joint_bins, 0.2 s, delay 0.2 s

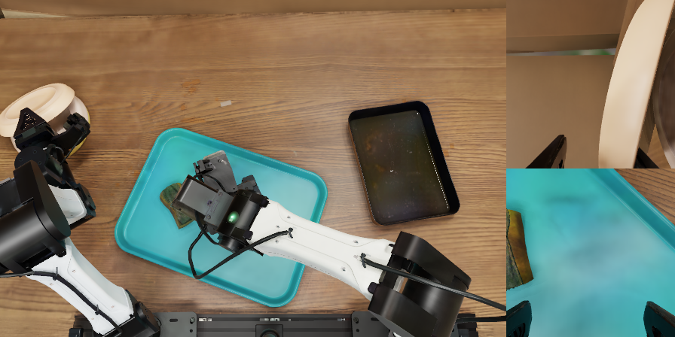R joints 62 106 76 -41 19 37, 248 90 112, 45 14 -88, 38 -92 5, 73. L joints 31 120 38 75 0 90, 419 502 119, 85 51 -10, -9 -5 -99, 35. Camera 35 24 915, 32 2 -95, 0 -100 -2

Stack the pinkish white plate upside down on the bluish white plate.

101 91 105 120 119 108 202 128 128 123 118 128 129 122
